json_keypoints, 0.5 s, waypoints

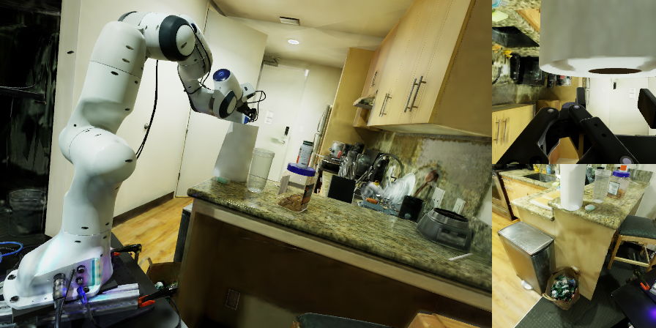R 731 252 308, 86 32 -41, -35 94 0, 57. Camera -201 -675 341, 72 67 -19, 70 -69 22
{"arm": {"points": [628.3, 213.7, 356.7, 744.5, 216.4, 308.0, 717.6, 288.2, 308.0]}}

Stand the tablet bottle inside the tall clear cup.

{"arm": {"points": [619.9, 154.7, 395.8, 728.7, 134.4, 328.3, 704.4, 229.5, 331.9]}}
